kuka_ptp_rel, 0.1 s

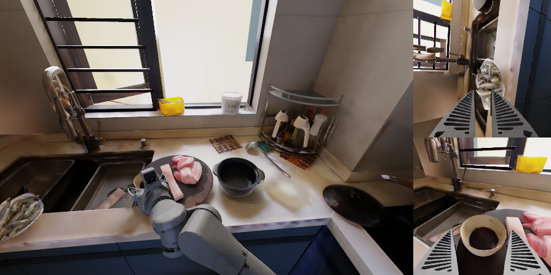R joints -42 -1 -55 -116 27 -51 -40, 492 246 81, 76 47 -45, 53 -85 0, 116. L joints 126 22 -67 -105 22 -39 -14, 247 646 132, 88 10 -46, -44 -14 -89, 33. Base. Camera 46 23 580, 84 -1 -54, 0 -100 1

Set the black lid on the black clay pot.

R: PTP_REL {A1 -0.36, A2 -0.02, A3 0.00, A4 -1.36, A5 0.25, A6 -1.14, A7 -0.54}
R: GRIP(117.0)
L: GRIP(35.2)
